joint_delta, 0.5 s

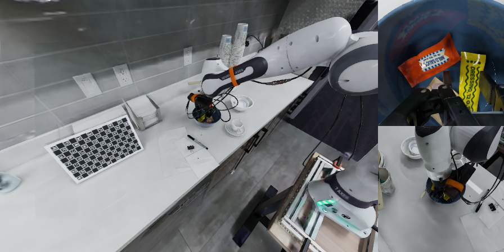R joints 13 39 -4 -90 11 127 83, 675 146 23, -6 12 -99, 98 20 -3, 39. Camera 274 599 601, 51 -43 -74, -63 -78 1

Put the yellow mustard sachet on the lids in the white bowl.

R483503518497523521474499
